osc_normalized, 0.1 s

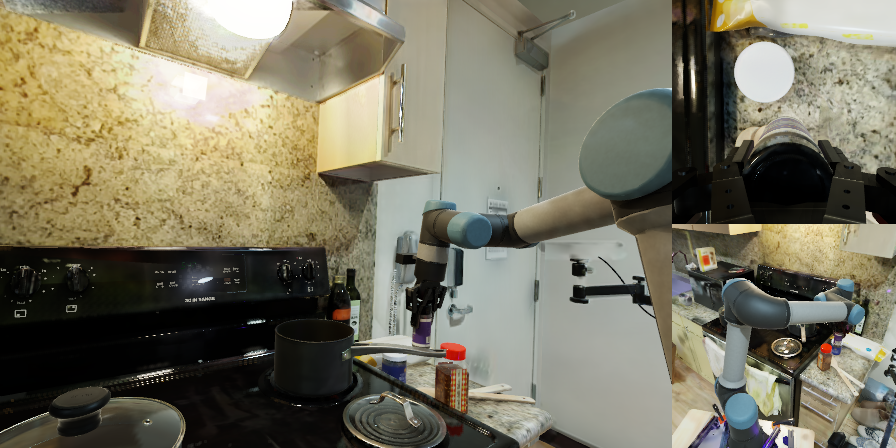R 625 -101 181, 14 1 -99, 1 -100 -1, 43. Camera 61 598 400, 80 -59 2, -59 -80 4

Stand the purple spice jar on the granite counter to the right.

[0.014, -0.076, -0.134, 0.000, 0.000, 0.000, 0.93]
